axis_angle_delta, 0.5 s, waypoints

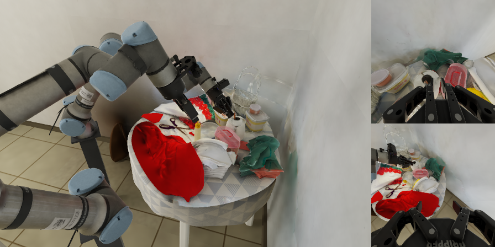R 370 -358 410, 47 2 -88, 3 -100 -1, 87. L 721 -135 172, 31 -69 -65, -91 -42 1, 25. Camera 95 -903 820, 35 73 -59, 90 -43 0

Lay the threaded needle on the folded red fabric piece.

left position: 0.6 -1.5 -1.6; rotation: -0.55 -0.70 -0.46 0.1; gripper: 2.5
